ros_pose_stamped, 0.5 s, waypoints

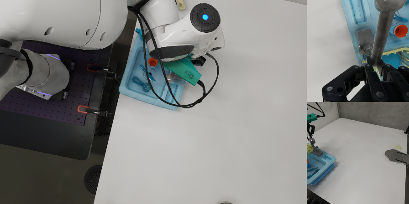R 506 157 243, 0 0 -100, -93 38 0, 18. Camera 434 -72 1053, -1 6 -100, 98 20 0
pose: {position: {x: 0.5057, y: 0.1573, z: 0.2434}, orientation: {x: -0.557, y: 0.831, z: -0.002, w: 0.000}}
gripper: {position: 0.0177}

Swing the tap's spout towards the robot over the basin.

pose: {position: {x: 0.4982, y: 0.1610, z: 0.2394}, orientation: {x: -0.220, y: 0.976, z: 0.002, w: -0.003}}
gripper: {position: 0.0000}
